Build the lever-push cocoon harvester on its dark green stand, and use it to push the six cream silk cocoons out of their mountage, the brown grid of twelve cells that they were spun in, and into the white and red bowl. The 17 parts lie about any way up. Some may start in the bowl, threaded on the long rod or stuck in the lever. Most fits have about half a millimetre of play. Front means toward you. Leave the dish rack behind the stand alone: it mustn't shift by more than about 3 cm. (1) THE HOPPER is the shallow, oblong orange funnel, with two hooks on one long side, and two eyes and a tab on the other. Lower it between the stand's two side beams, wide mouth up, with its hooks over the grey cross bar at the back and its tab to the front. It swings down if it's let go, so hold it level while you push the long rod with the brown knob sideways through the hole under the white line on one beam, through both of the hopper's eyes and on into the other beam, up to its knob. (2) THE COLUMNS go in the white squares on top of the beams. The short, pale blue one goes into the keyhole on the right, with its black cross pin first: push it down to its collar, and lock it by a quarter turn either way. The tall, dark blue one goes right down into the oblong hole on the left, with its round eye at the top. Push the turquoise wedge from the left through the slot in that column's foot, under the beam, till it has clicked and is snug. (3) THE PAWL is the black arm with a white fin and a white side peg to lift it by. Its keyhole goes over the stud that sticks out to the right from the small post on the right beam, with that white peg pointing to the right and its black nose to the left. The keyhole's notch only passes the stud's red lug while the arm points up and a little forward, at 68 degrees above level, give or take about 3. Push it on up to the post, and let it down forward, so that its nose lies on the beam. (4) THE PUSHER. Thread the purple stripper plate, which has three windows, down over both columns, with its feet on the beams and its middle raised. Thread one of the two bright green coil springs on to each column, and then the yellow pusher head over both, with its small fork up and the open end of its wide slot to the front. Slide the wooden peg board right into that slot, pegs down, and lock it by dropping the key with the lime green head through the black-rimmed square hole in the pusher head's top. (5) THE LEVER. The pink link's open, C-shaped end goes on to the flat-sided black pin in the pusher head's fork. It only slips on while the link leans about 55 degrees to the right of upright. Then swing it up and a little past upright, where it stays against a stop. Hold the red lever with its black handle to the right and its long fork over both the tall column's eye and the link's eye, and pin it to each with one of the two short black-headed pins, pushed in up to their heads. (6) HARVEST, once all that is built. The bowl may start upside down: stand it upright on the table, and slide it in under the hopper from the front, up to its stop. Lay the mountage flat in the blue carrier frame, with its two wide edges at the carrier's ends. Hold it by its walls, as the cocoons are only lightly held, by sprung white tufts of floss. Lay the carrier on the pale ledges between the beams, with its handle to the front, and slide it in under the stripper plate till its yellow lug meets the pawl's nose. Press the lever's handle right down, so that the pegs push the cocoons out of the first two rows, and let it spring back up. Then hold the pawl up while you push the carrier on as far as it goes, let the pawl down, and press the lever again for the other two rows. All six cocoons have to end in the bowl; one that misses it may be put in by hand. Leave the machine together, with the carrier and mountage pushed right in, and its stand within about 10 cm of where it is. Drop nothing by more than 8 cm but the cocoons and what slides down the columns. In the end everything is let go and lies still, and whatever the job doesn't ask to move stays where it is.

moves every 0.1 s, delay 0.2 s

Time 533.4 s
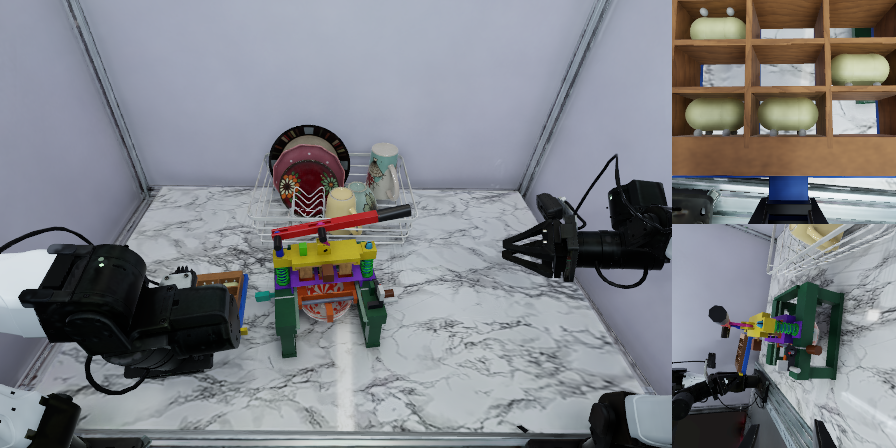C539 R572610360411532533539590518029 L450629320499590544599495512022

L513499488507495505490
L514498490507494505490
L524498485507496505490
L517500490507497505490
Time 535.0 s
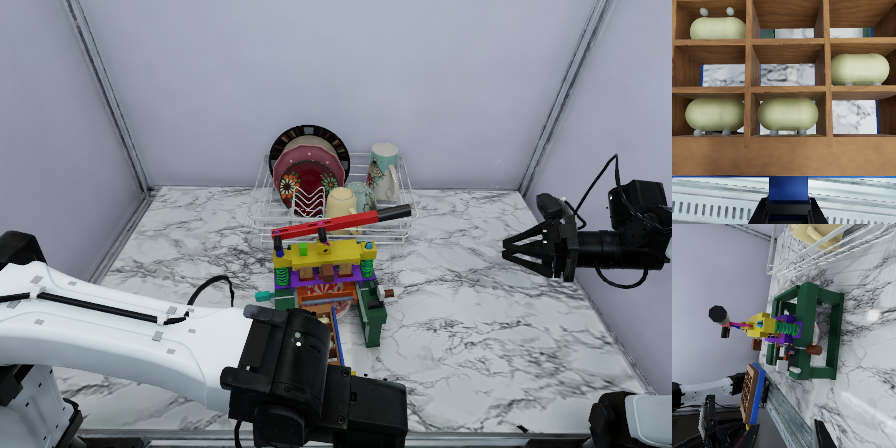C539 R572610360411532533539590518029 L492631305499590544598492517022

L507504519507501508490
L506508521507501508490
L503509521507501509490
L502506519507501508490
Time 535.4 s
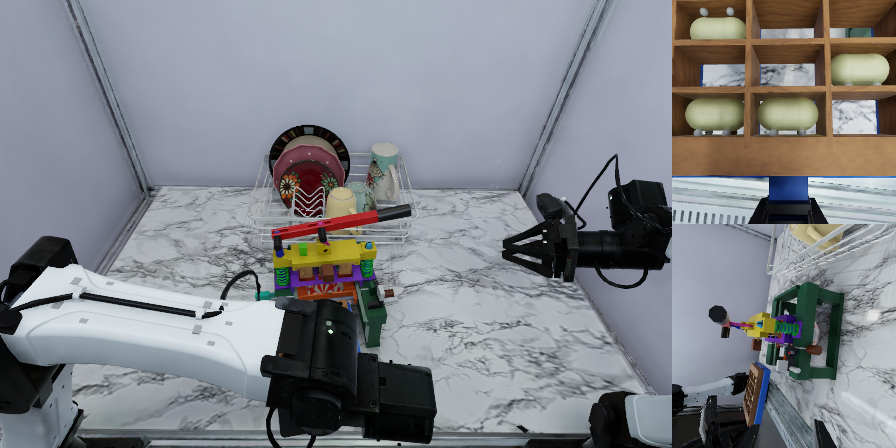C539 R572610360411532533539590518029 L498631307500590544598492516022

L502506519507500508490
L500507518507500508490
L500506518507500508490
L497506518507500508490
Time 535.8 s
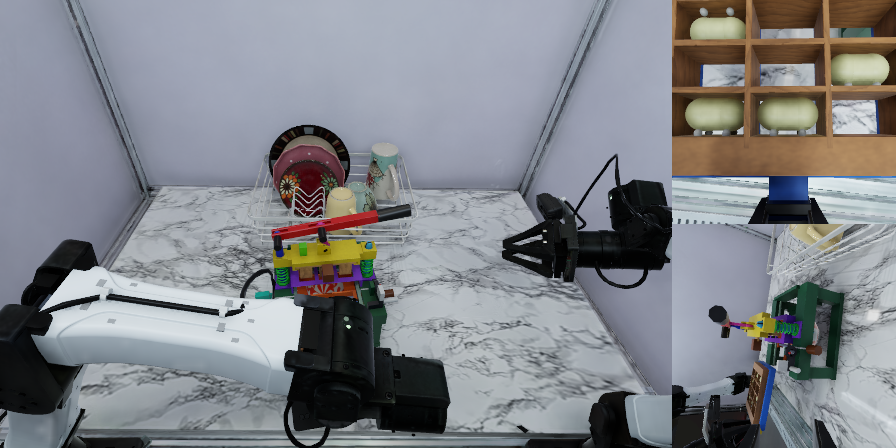C539 R572610360411532533539590518029 L501632309500590544598493516022

L496506518507500508490
L496506517507500508490
L498506518507500508490
L497507517507500508490
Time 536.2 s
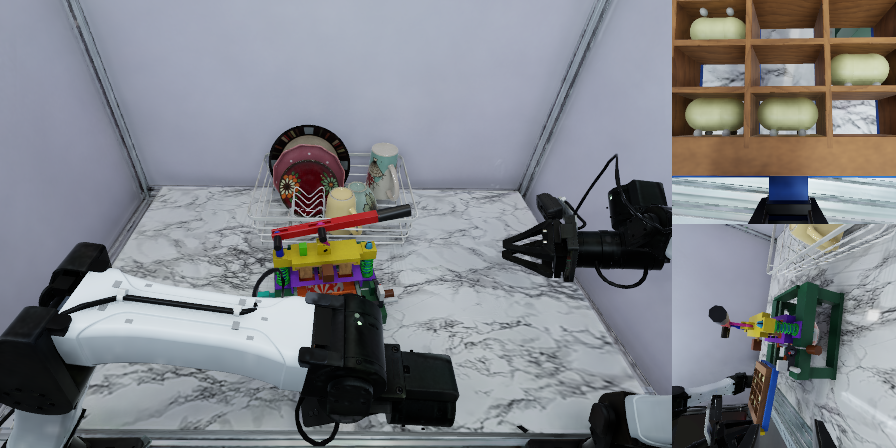C539 R572610360411532533539590518029 L503633310499590544598493516022

L494506516507500508490
L491505515507501508490
L491504514507501508490
L491504514507500508490
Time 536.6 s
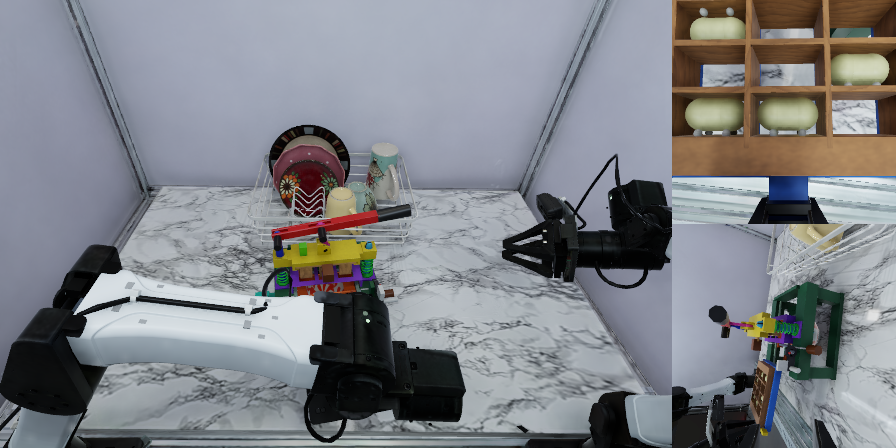C539 R572610360411532533539590518029 L505634311499590544598493516022

L491504514507500507490
L491503513507500507490
L493501510505500505490
L495500506504500503490
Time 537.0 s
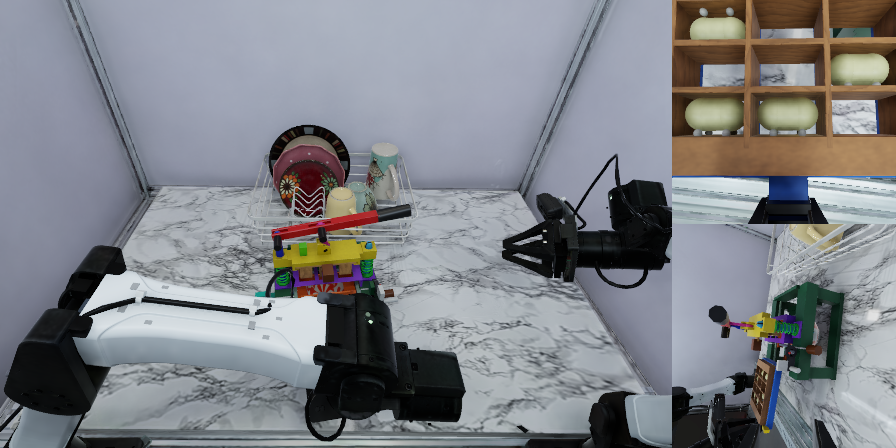C539 R572610360411532533539590518029 L504635313497589546599495516022

L497500502
hold
hold
L500501498
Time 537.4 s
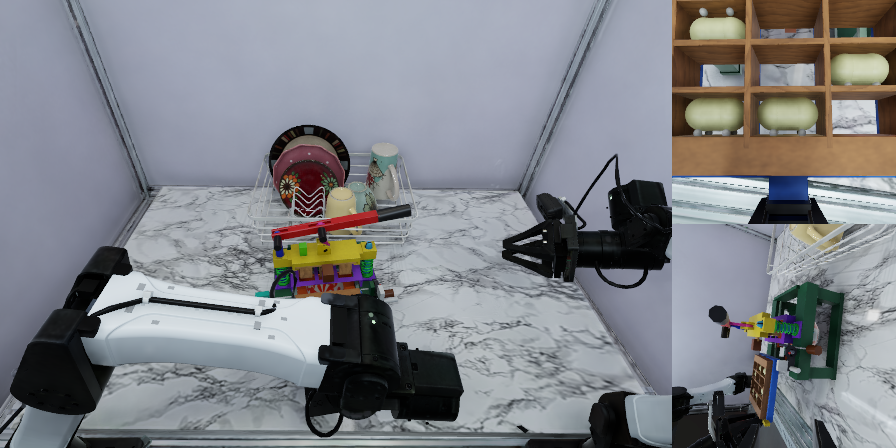C539 R572610360411532533539590518029 L503635315494587550599498516022

L500501498
L500502498
L500501498
L500501498
L500501498
L500501498
L500501499
L499501499
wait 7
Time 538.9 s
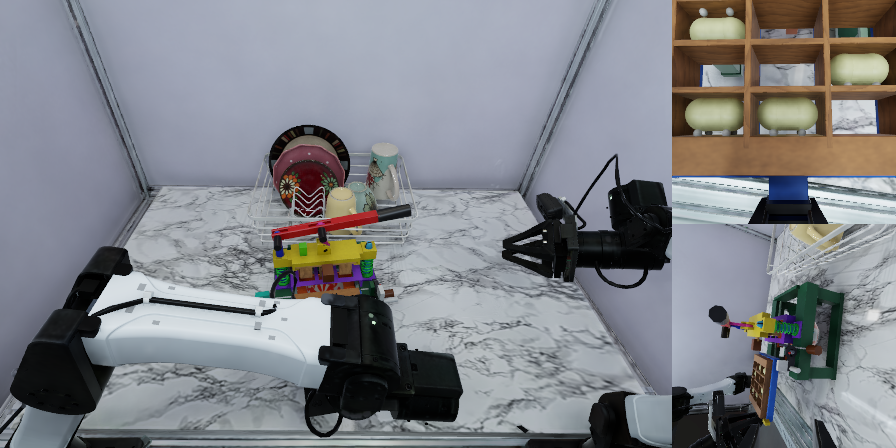C539 R572610360411532533539590518029 L503635315493586550599498516022

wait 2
L502501501499500501490
L502502502498500502490
L502503503498499503490
L503503504498499504490
L503503504498499504490
L502503504498499504490
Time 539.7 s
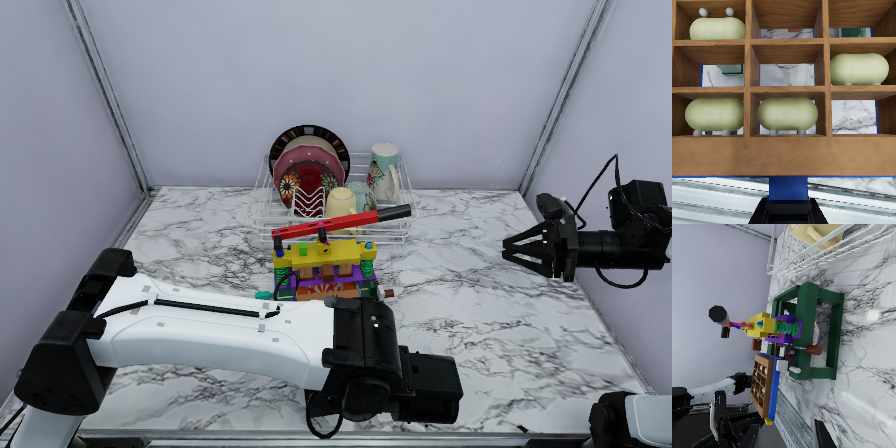C539 R572610360411532533539590518029 L503636315492586550599500516022

L501503503498500505490
L501504502497500505490
L501504502497500504490
L500504502497500504490
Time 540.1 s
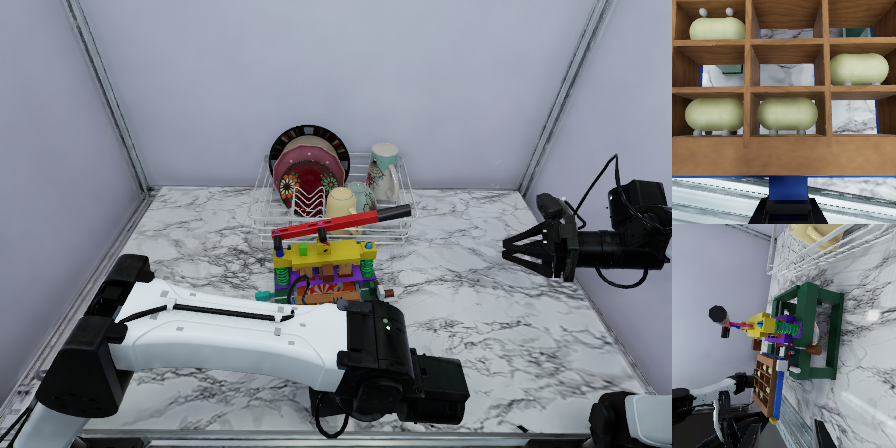C539 R572610360411532533539590518029 L503638316489586549599504516022

L500503502498500503490
L501502502
L503501502
L504500502
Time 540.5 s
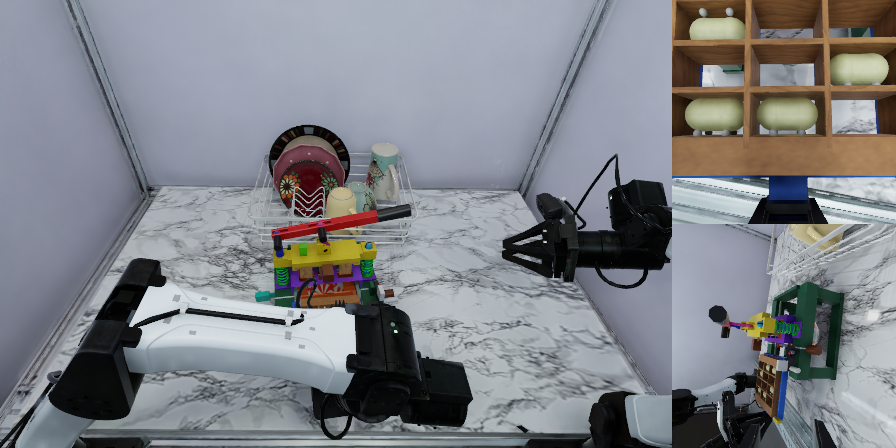C539 R572610360411532533539590518029 L503640316486586549598506517022

L506499503
L505499503
L504498503
L502498503498501500490
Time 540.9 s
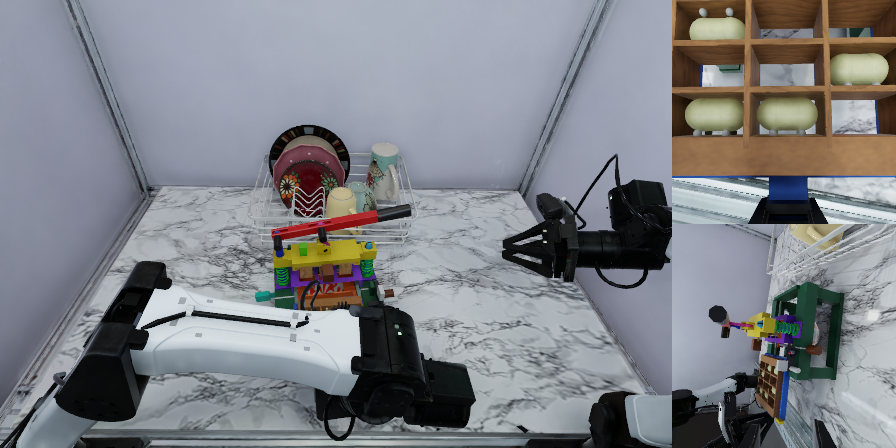C539 R572610360411532533539590518029 L504640316486586549598506517022

L501498503499501499490
L500499503499501497490
L500500501499501496490
L500498500499501494490
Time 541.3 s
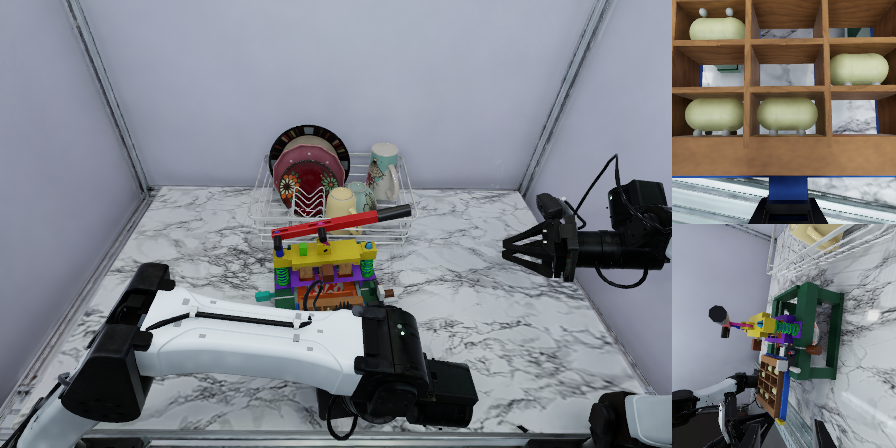C539 R572610360411532533539590518029 L505641316486586549598507517022

L500497498498501493490
L500498498499501493490
L500498498499501494490
L500499497498500496490
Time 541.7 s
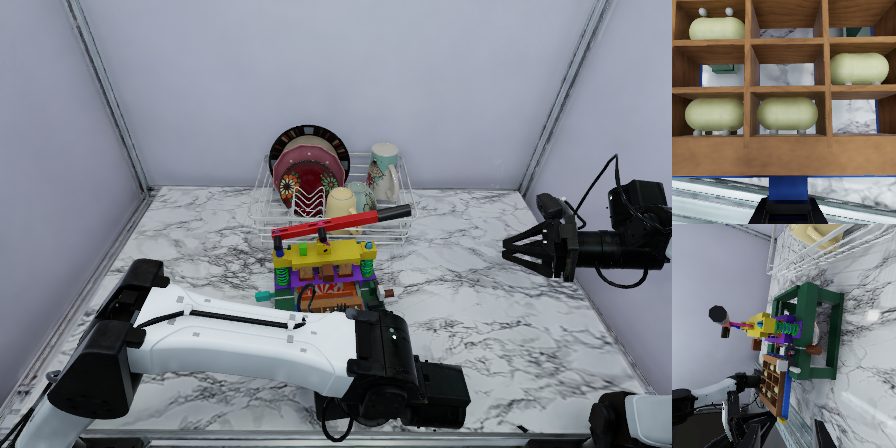C539 R572610360411532533539590518029 L504642316489586550599503516022

L500500497498500497490
L499501497
L499500497
L499500496
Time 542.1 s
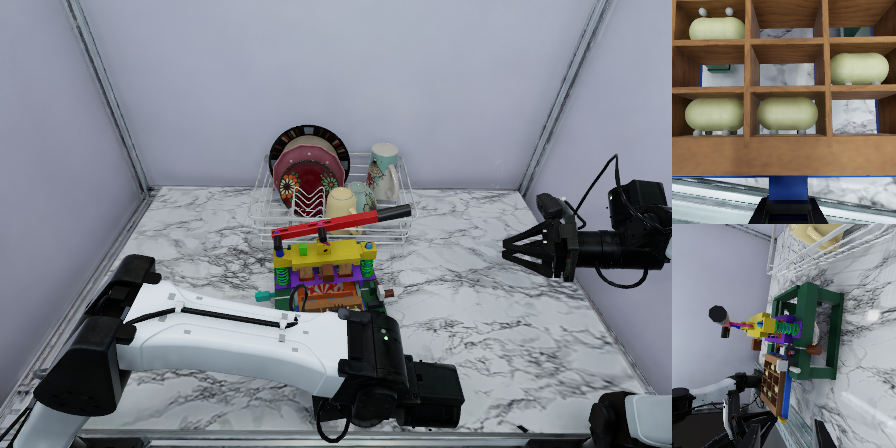C539 R572610360411532533539590518029 L504642317492586550599500516022

L499499496
L499499496
L499499496
L499499496
L499499496
L500499496
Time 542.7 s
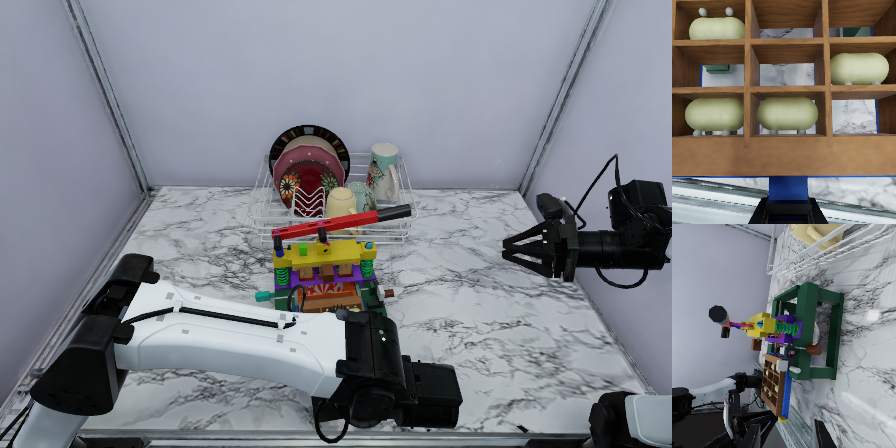C539 R572610360411532533539590518029 L504643317492586550599500516022

L500500496
L500500497
L500499497
L500499497
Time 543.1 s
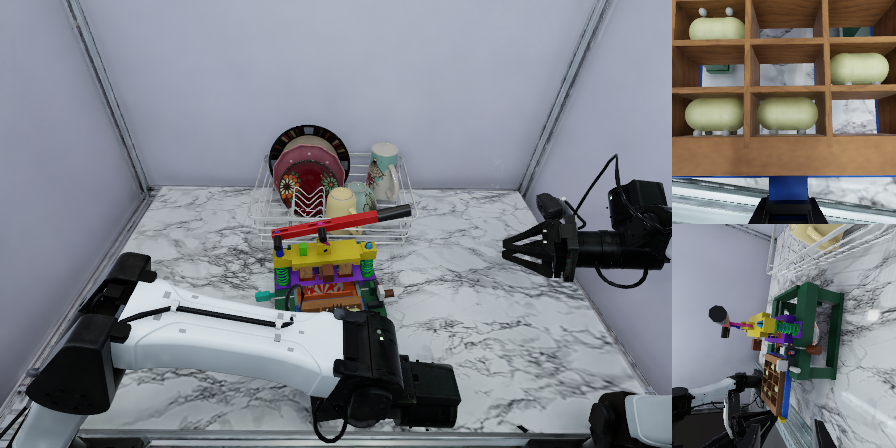C539 R572610360411532533539590518029 L504643317493586550599499515022

L500500498
hold
hold
hold
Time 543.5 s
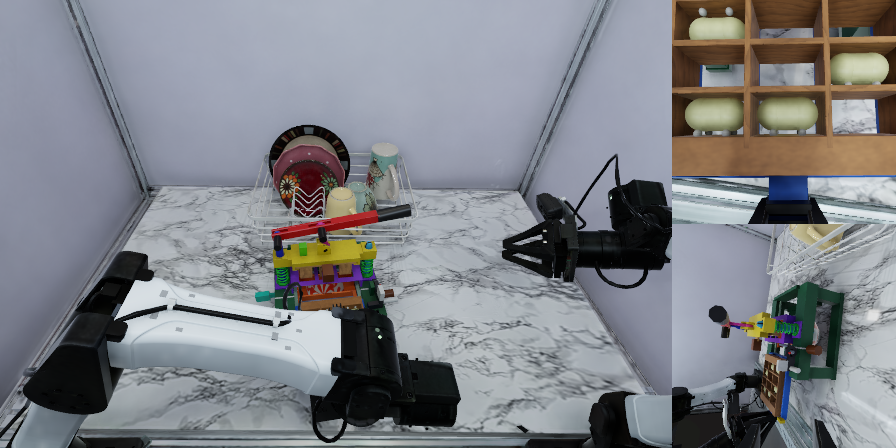C539 R572610360411532533539590518029 L504642316493587549599499515022

hold
L500501502
L499502505
L499502506
L499502509
L498502512
L498503513
L497504515
L497504517
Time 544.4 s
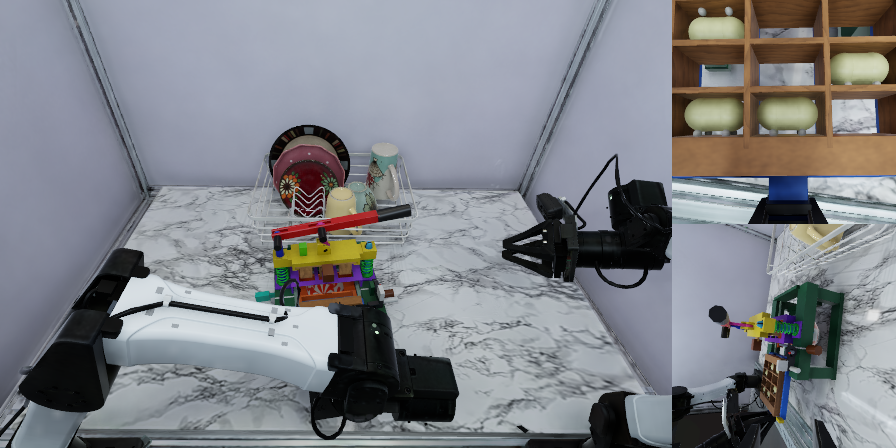C539 R572610360411532533539590518029 L504642317495588548599498515022

L497503517
L496503518502500502490
L496502519503500502490
L496502518503500502490
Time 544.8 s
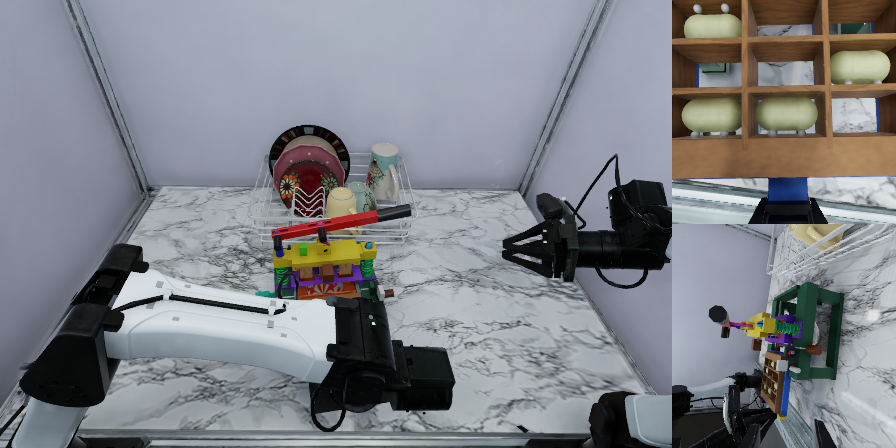C539 R572610360411532533539590518029 L504642319495588547599498515022

L496502519503499502490
L496502520503499502490
L496502519503499502490
L496502520503500502490
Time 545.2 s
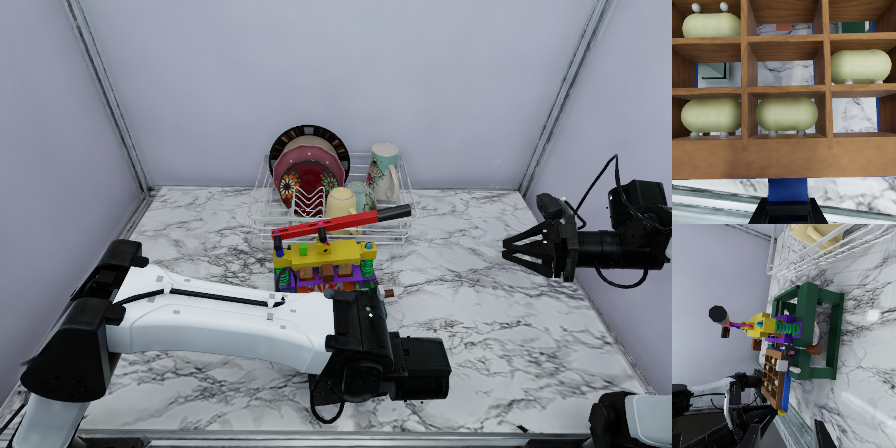C539 R572610360411532533539590518029 L504642321495588546599498515022

L495502520504500502490
L495502520504500502490
L496502521504499502490
L496502522504499502490
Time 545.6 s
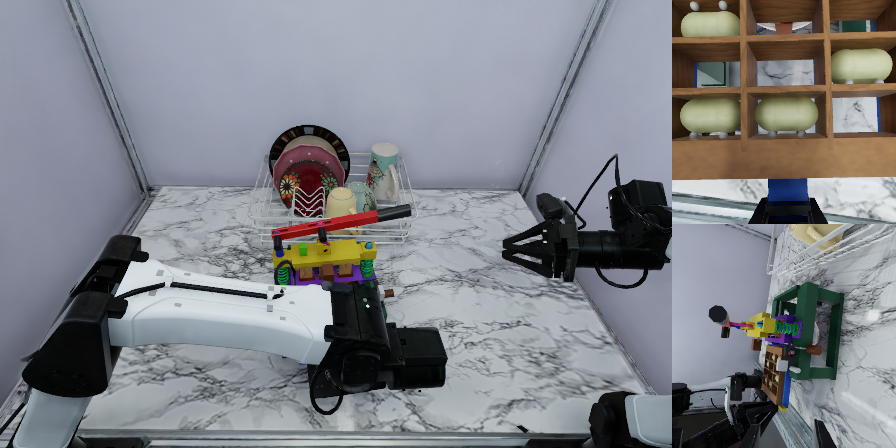C539 R572610360411532533539590518029 L503642323495589546599498515022

L496502521504499502490
L495502522504499502490
L495502522505499502490
L495502521505499502490
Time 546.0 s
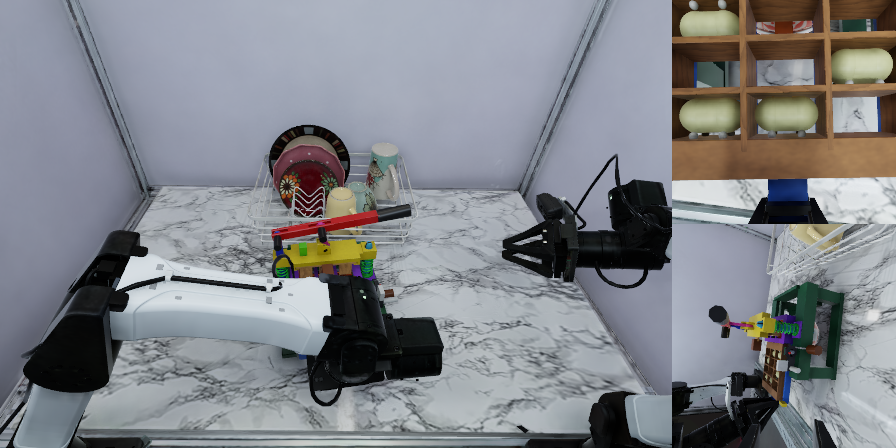C539 R572610360411532533539590518029 L503642325495589545599498515022

L495502522505499502490
L495502524505499502490
L494502524505499503490
L494502525505499503490
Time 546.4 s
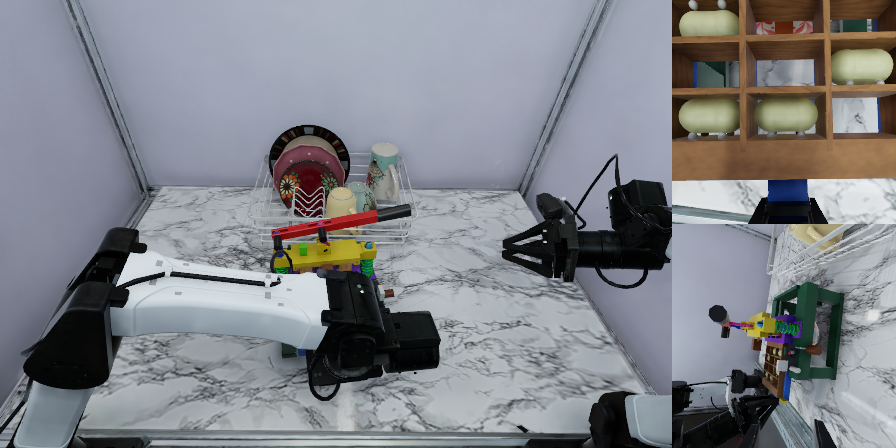C539 R572610360411532533539590518029 L503642327495589545599499514022

L500500500500500500490
L500500500
hold
hold
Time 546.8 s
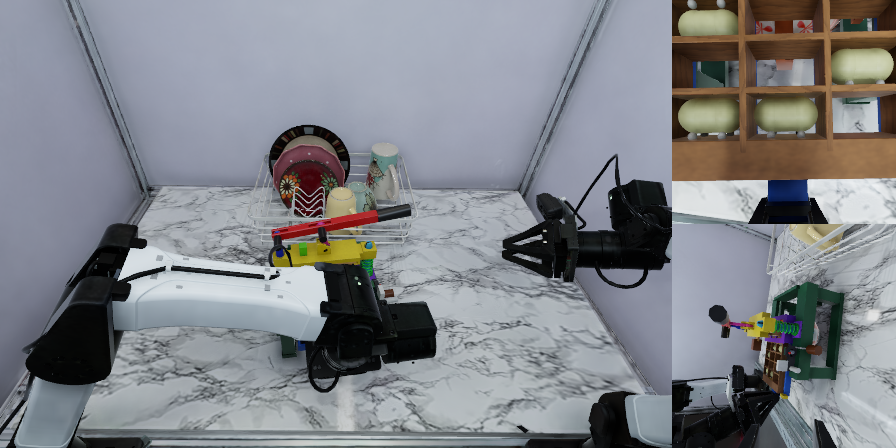C539 R572610360411532533539590518029 L502642329495589544599499514022

L500500503501500500508
L500500506
L500500507
L499500510
L499500513
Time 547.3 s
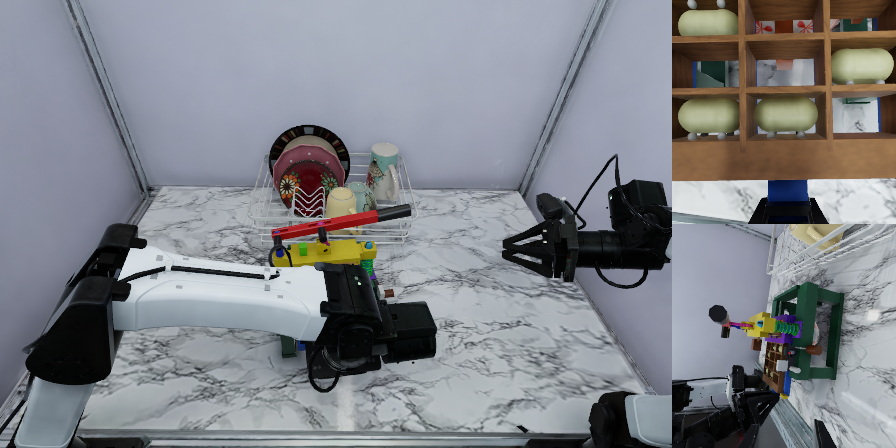C539 R572610360411532533539590518029 L502642329495590544599499514022

L498500514
L498500516
L497500519503500501500
L497500520504499501500
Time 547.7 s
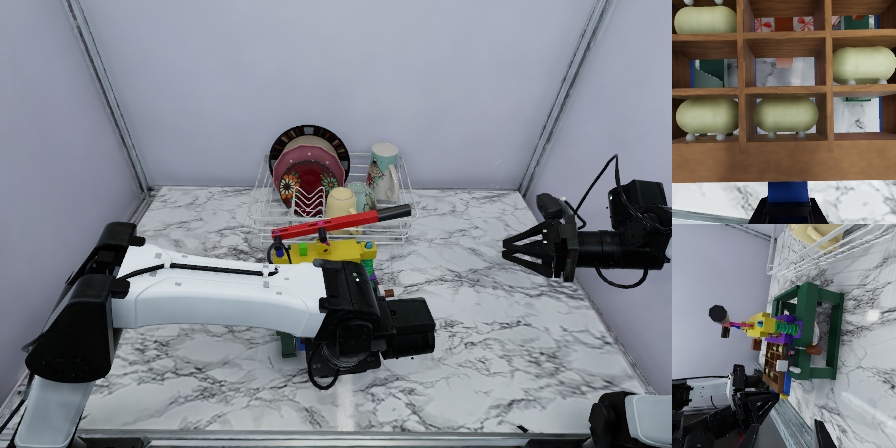C539 R572610360411532533539590518029 L502642329495591542599498514022

L497500522504499501500
L496500525505499502500
L497500524505499502500
L500500500500500500500
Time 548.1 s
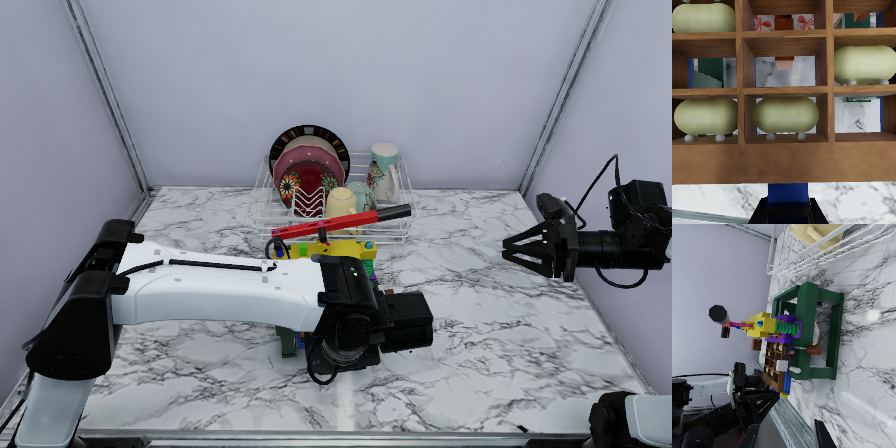C539 R572610360411532533539590518029 L502642330496591540599498515022

L500500500
hold
L500500502
L500500501501500500514
L500500501501500500513
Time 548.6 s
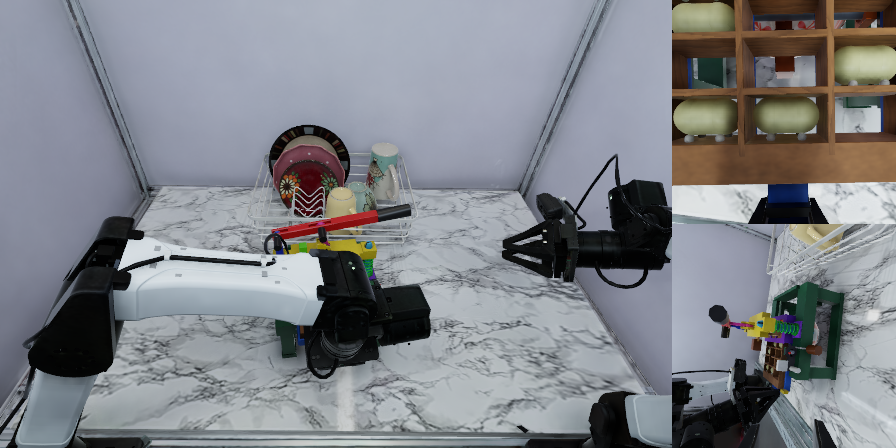C539 R572610360411532533539590518029 L502642331496592540599498515022

L499499503502500501510
L499498505504500501500
L499498506504500501500
L500498506504500501500
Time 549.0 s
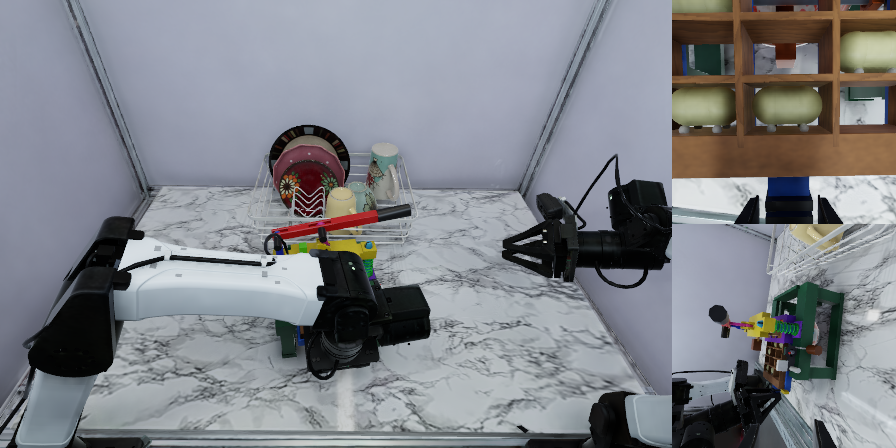C539 R572610360411532533539590518029 L502643330496593537599498515035

L500498506504501501500
L500498505504501501500
L501498498506502500500
L501499492509503500500
